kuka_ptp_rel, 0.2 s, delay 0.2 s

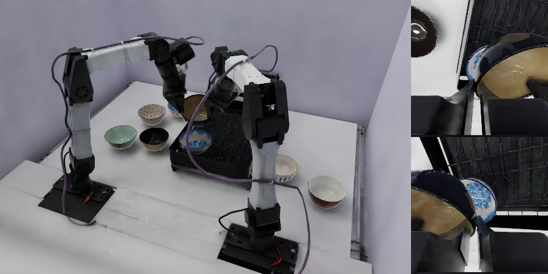R joints 36 100 98 -64 -1 53, 297 -46 205, 31 25 -92, -23 -92 -33, 9. L joints -38 100 102 -72 -8 -55, 293 67 216, 36 -12 -92, 27 -94 22, 7. Camera -584 -359 820, 75 29 -60, 36 -93 0

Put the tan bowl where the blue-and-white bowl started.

R: PTP_REL {A1 -1.49, A2 -2.63, A3 3.08, A4 -6.85, A5 0.60, A6 4.13}
R: GRIP(30.4)
L: PTP_REL {A1 -0.16, A2 0.16, A3 0.15, A4 -0.27, A5 -0.29, A6 -0.35}
L: GRIP(0.0)
